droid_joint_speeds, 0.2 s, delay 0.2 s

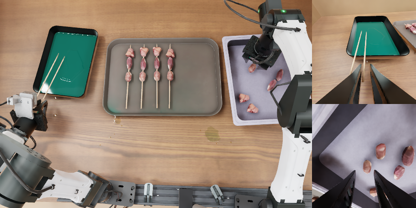R joints 6 139 120 -71 0 34, 469 -202 45, 0 0 -100, -47 -88 -1, 40. L joints 66 100 38 2 51 54, 251 492 57, 84 -4 -54, -4 -100 0, 19. Camera 32 53 880, 29 7 -95, 11 -99 -4

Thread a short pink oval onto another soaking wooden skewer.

[0.00, 0.02, -0.02, 0.05, 0.01, 0.00, 0.59, 0.00, 0.00, 0.00, 0.00, 0.00, 0.00, 0.79]
